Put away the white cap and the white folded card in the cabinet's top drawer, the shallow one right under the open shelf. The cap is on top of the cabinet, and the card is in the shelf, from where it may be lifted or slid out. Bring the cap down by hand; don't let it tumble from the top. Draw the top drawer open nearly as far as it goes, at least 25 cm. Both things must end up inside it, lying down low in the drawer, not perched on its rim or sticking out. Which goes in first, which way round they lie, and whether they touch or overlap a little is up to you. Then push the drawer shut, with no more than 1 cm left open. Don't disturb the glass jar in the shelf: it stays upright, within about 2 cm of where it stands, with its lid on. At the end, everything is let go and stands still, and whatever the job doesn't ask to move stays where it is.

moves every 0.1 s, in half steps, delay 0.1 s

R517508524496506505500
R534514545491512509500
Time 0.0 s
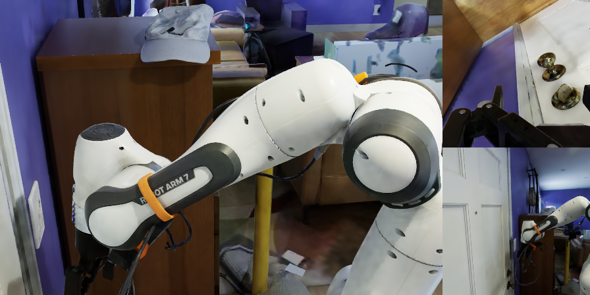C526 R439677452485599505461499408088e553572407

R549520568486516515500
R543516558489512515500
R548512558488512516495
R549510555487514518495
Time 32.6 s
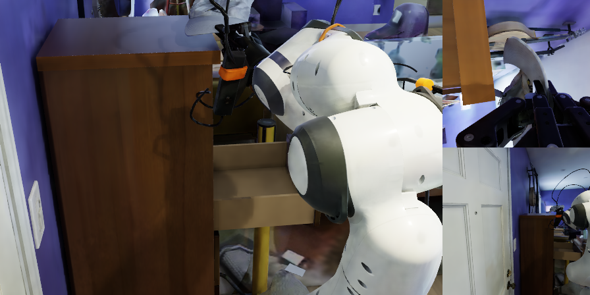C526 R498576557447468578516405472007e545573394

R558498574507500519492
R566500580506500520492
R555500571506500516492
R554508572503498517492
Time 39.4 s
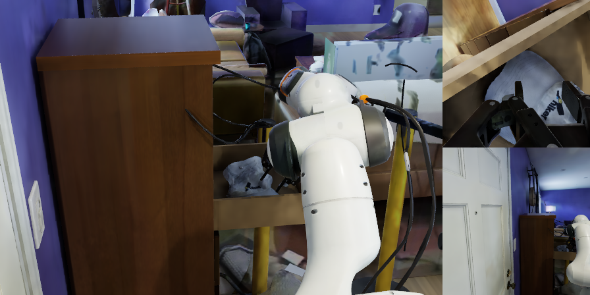C526 R532692582446584494419450532048e547607472

hold
hold
hold
hold
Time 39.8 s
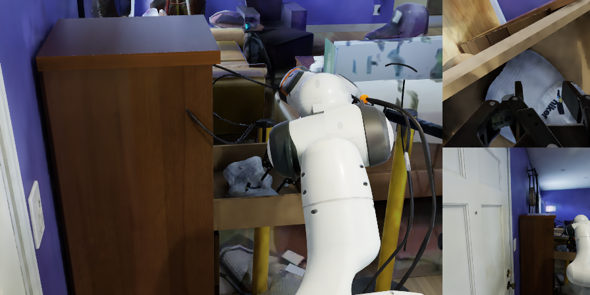C526 R533692582446584494419450531048e547607472

R471468504503494504500
R446438510506486505500
R421434517510478507500
R405444523514472509500
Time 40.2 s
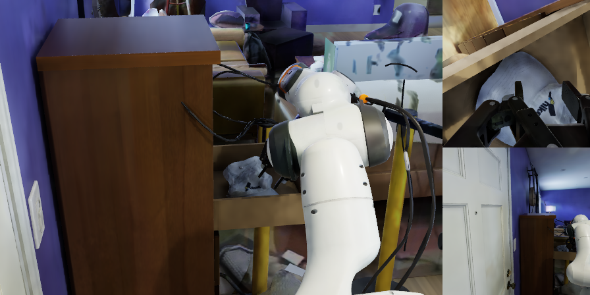C526 R529688582445583493418449527048e546607472

R415464524512472508500
R419480526514472509494
R419490530515470510494
R428494530514474509500
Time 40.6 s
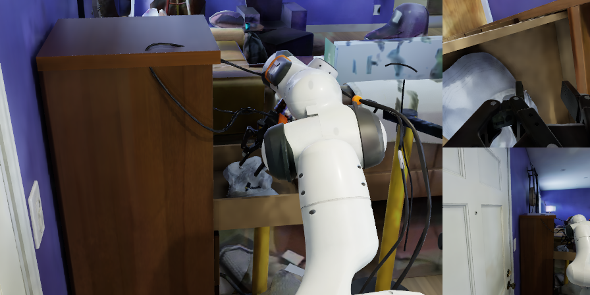C526 R517681584443582490418445513047e545608473

R422490529515474511500
R415484528517474515500
R420482528517476515500
R417480525516478517500
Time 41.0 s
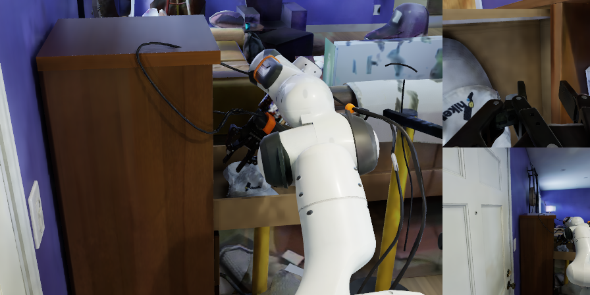C526 R506680587441580488420440498042e543614476

R421478522516480519500
R426480520514484518500
R450486516511488514500
R457488515510490511500
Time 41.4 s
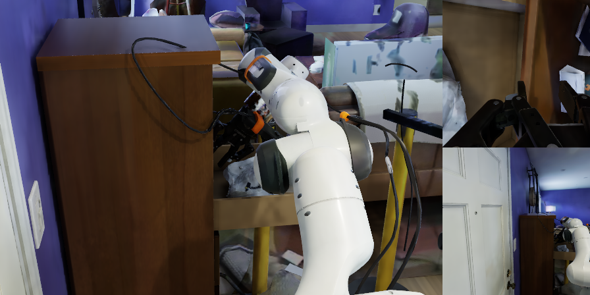C526 R492677589435575487427434483042e541620479

R463488513508492511500
R464486511508494511500
R466486510506494510500
R472488511506496510500
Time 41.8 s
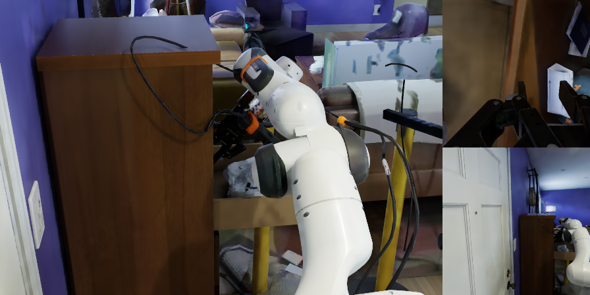C526 R487676590433573487431432477042e541622480

R475490510505496509500
R478490509505496509500
R478490509505496507500
R478490509505498507500
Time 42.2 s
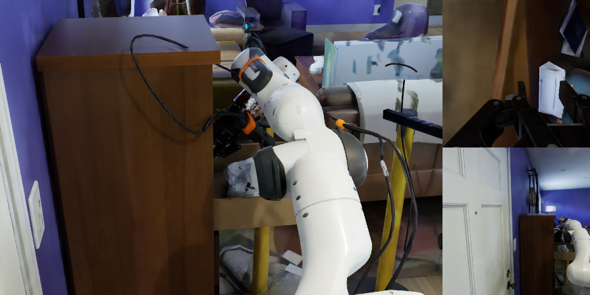C526 R484675590431571486433430474042e540624480

R485492508504498506500
R489492508
R494494508
R495494506
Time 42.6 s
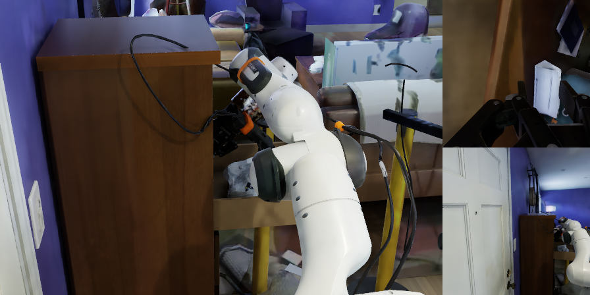C526 R482674590430570486435430472042e540625481

R495494506
R495494506
R497494505
R500496504
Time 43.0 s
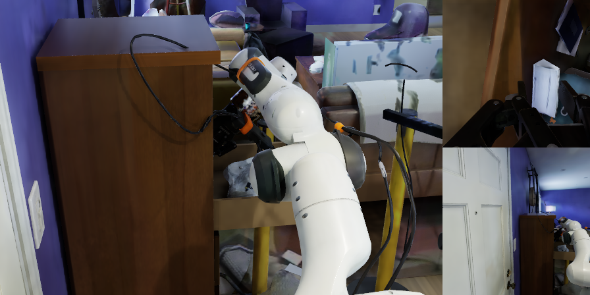C526 R481674591430570486435429471042e540626481

R503498504
hold
hold
hold
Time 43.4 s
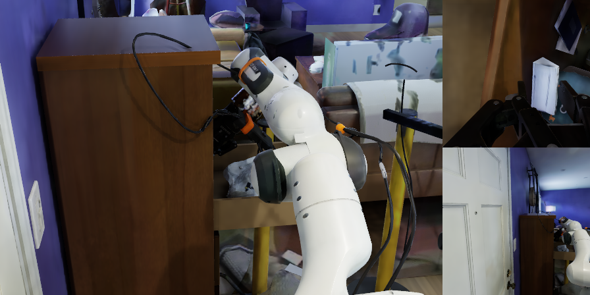C526 R481674591429569487436429471042e540626481

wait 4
R479504503502502501500
R457508506
R440512509504502502500
R438516510505502503500
R446514512504504500500
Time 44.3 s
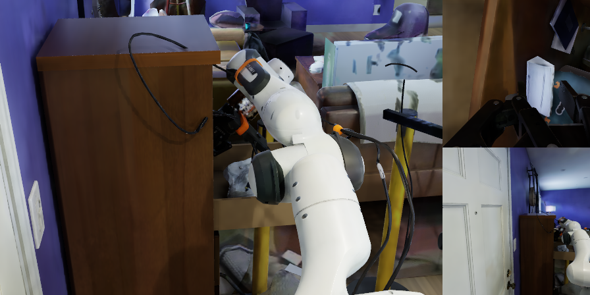C526 R476674591428568487437428470042e539627481

R457514511504504500495
R469512509503504499495
R473510509
R478510509
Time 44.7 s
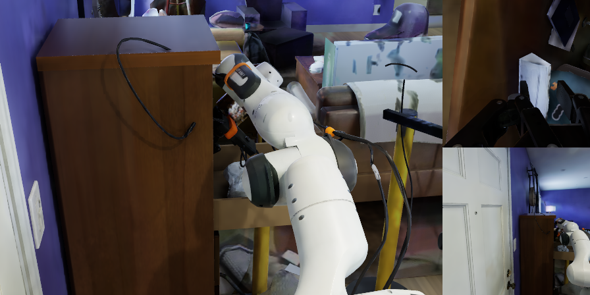C526 R470676592427568488438428469037e536628481

R482508509
R483510507e492502498
R483510507
R482514505
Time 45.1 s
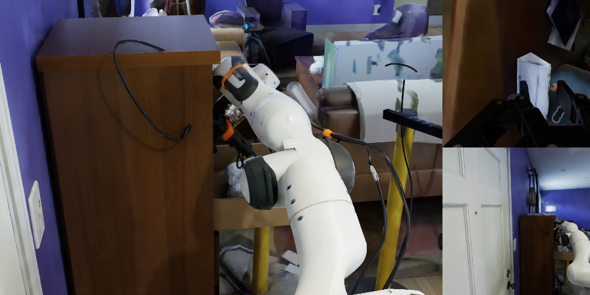C526 R467677592427567488438428469037e535630482

R487512505
R491510505
R494508504
R496506505
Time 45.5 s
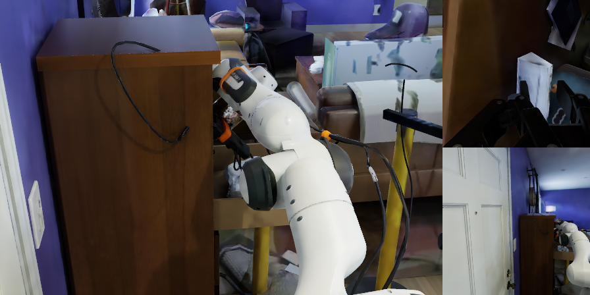C526 R466678592427567488438427469037e535630482

R496506505
R496506503
R499506502
R502506501
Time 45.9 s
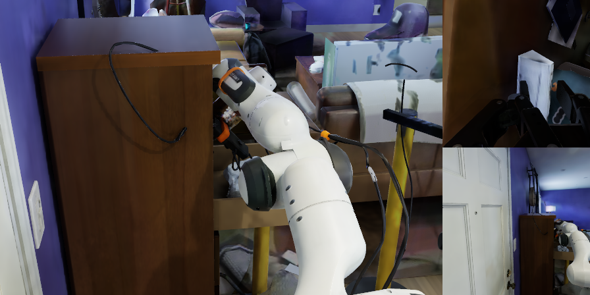C526 R465678593427567489438428470037e534630482

R504504500
R504502500
hold
hold
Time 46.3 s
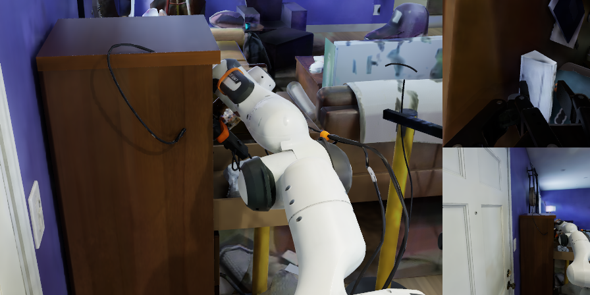C526 R465679593427568490437428470037e534630482

hold
R501504498
R498508499
R501510498502500501492
R501510498502500501492
R502508496502498501492
R503508495
